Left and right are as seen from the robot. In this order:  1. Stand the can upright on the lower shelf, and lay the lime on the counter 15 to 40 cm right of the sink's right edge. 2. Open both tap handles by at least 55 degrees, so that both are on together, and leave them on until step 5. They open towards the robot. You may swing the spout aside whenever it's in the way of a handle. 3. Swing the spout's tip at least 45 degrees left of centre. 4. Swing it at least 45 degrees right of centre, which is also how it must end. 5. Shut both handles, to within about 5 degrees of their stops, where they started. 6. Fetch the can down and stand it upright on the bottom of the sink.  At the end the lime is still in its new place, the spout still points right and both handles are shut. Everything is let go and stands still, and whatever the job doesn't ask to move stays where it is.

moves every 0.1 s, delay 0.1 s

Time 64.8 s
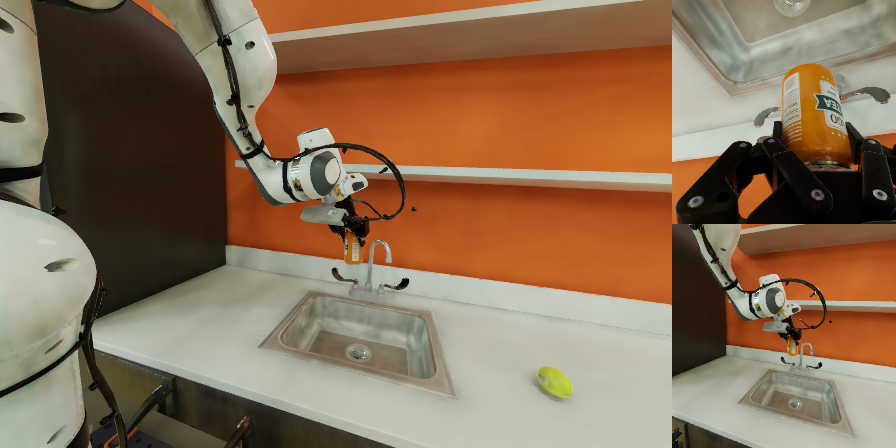C508 R523546421538583540423505563057e440440315

R561569501502508500490
R562570503502507500490
R558573507502506500490
R555576510502506501490
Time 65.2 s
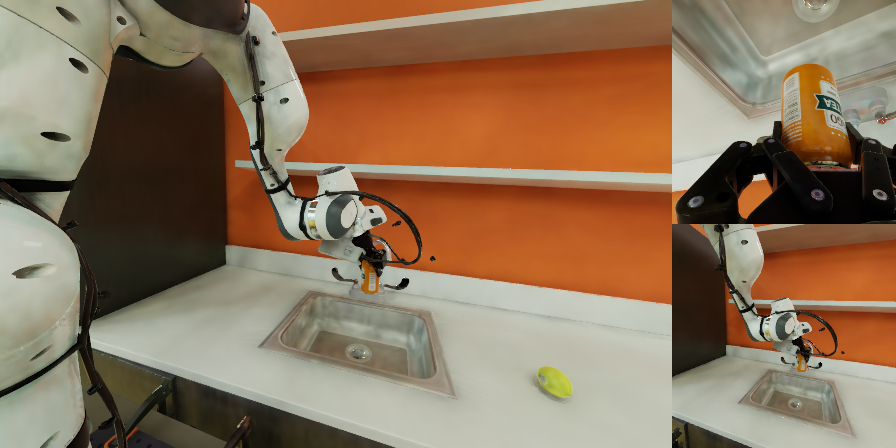C508 R538567418540583539428503569057e452448328

R548580513502503501490
R543583515
R536586518
R531588519502500500490
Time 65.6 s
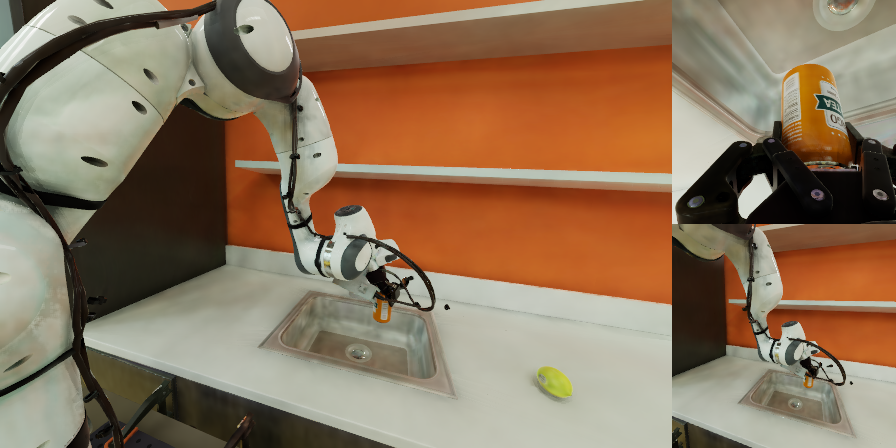C508 R547591418540583538430501572057e466463339

R524576519
R518563516
R516545513
R514531511
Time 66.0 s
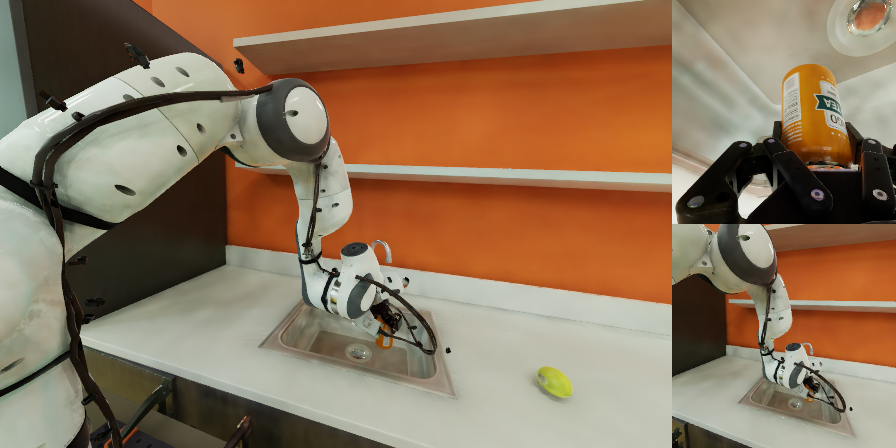C508 R550612420539583539430499572057e475478346

R512519509
R511514508
R510510506
R509508505
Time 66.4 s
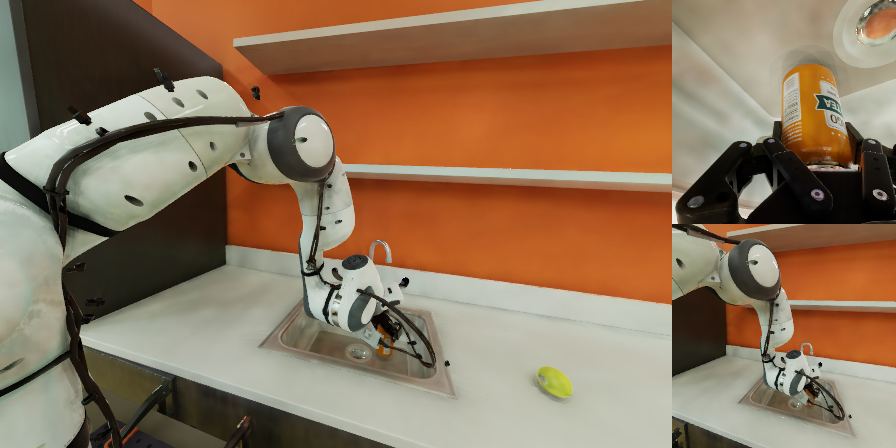C508 R551617421539583540430499572057e477484348

R508506504
R507504504
R507503503
R507502503
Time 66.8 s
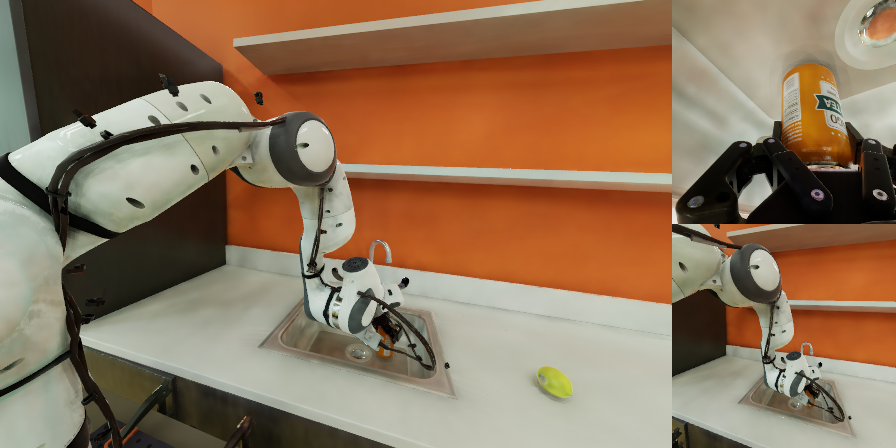C508 R552618422540583540430499572057e477485349

R506502503
R504502502
R502502501
hold
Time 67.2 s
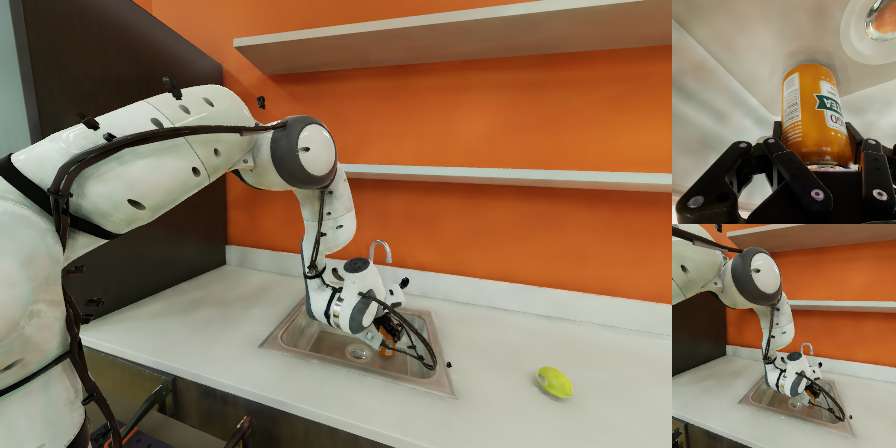C508 R553618423540582540430500571057e477486349

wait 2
R499500499
R499500498
R499500498
R498500498
R498500498
R498500498
R498499498499500500530
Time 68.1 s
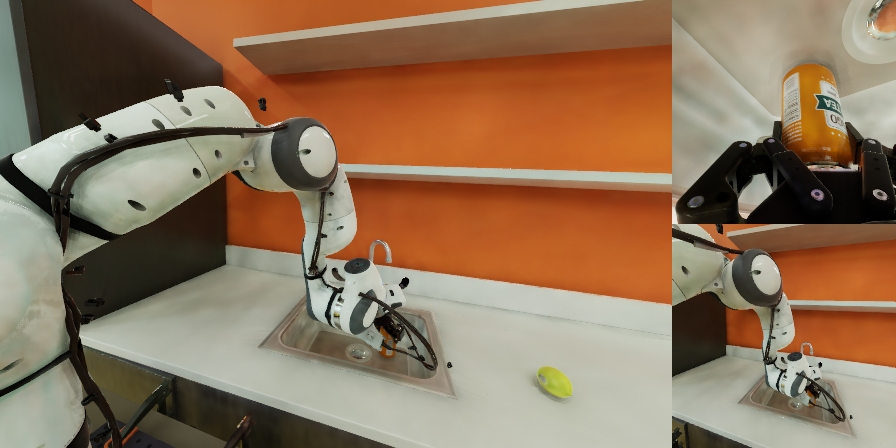C508 R554619423540582540430500571057e478487349

R498497498499500500530
R498495498499500500530
R498492499499500500523
R490480491499500500514
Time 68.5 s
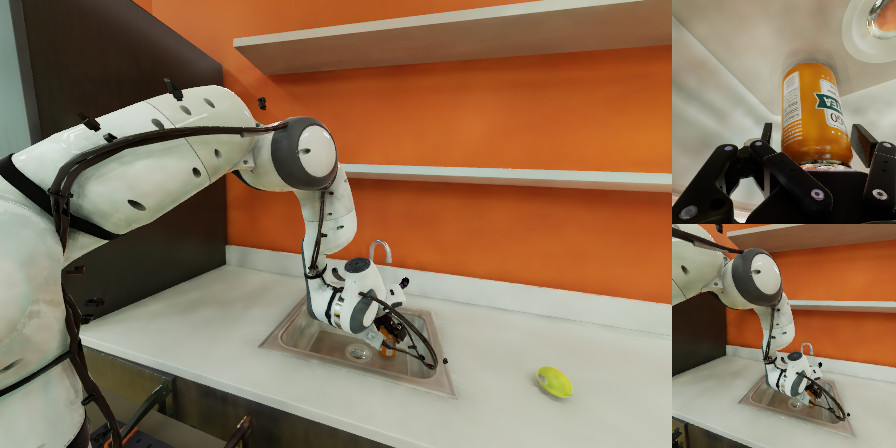C508 R554618423540582540430500571083e477485349

R482468482
R474454476
R470443472
R468431472
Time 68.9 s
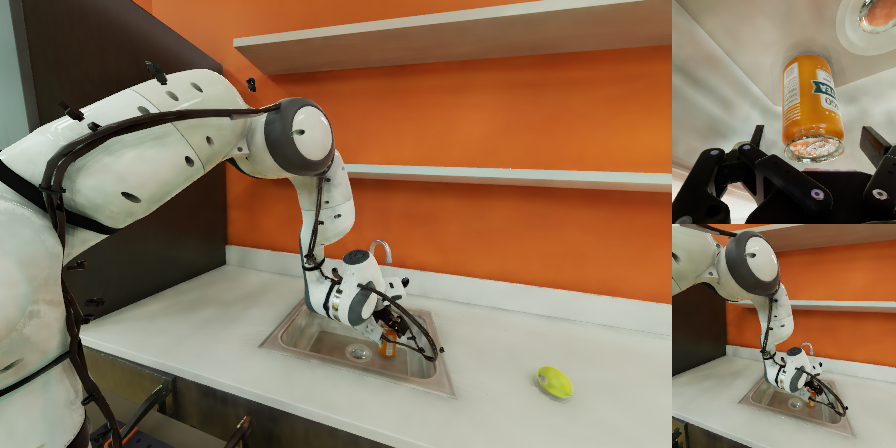C508 R552611421540582540430500571087e475479346

R468423472
R468419472
R469417472
R475440476
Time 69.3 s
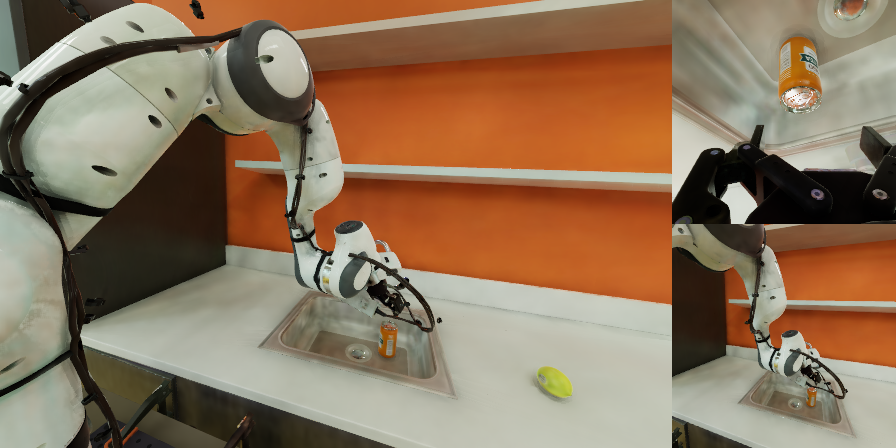C508 R545586416541582541430500571087e466461337

R481465481
R487487485
R492500490
R496504493
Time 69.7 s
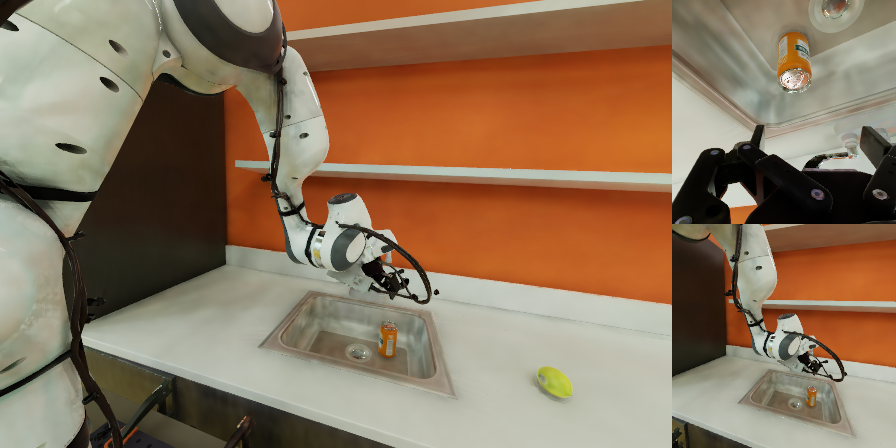C508 R541577412540583540430500571087e459452330

R499502496
hold
hold
R501498501
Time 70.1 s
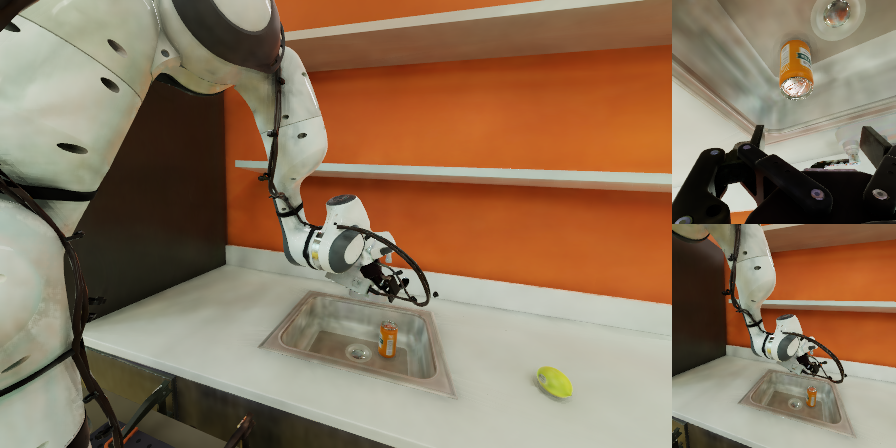C508 R540578411540583538430501571087e458452331

R500498501
R500498501
hold
hold
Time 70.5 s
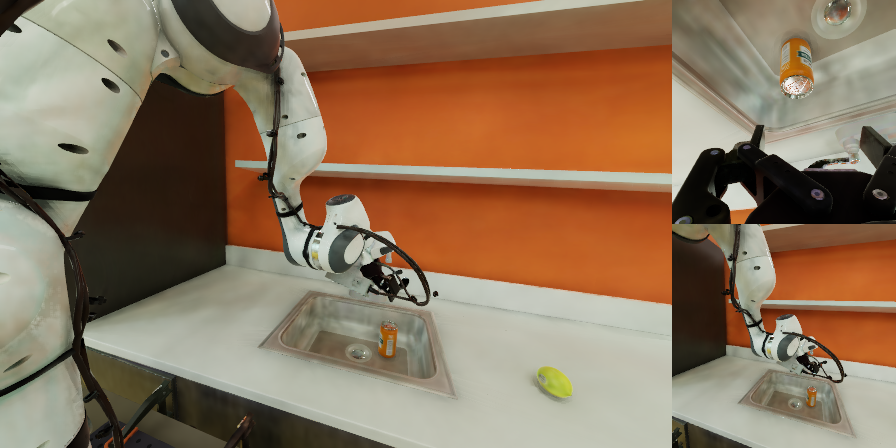C508 R540578411540583539430501571087e458452331

hold
hold
hold
hold
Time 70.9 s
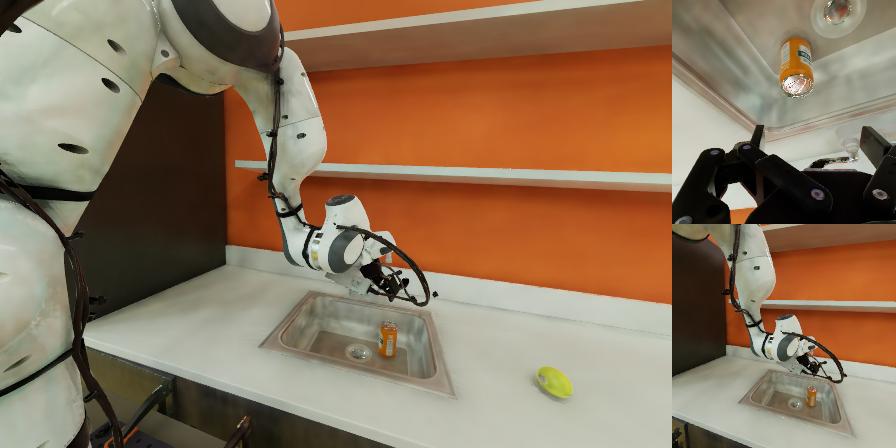C508 R540578411540583539430501571087e458452331

hold
hold
hold
hold
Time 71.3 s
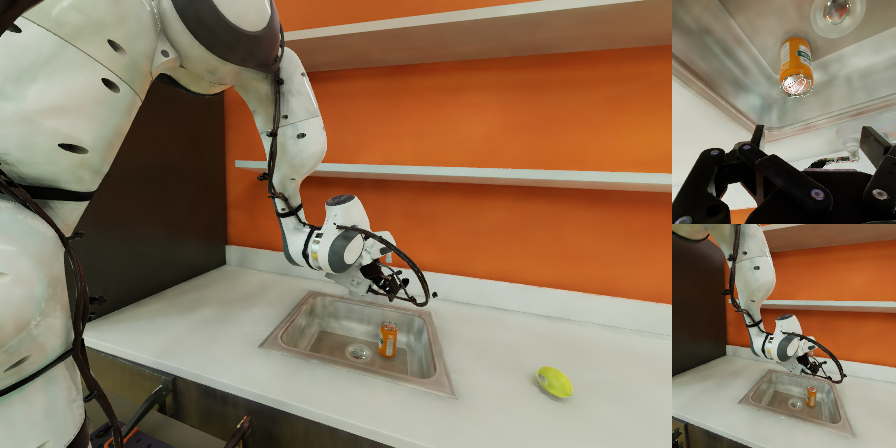C508 R540578411540583539430500572087e458452331

hold
hold
hold
hold
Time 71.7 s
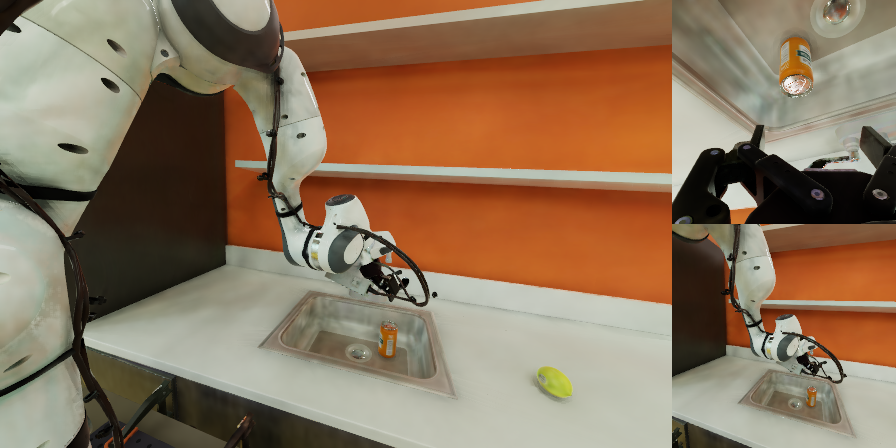C508 R540577411540583539430500571087e458451331

done
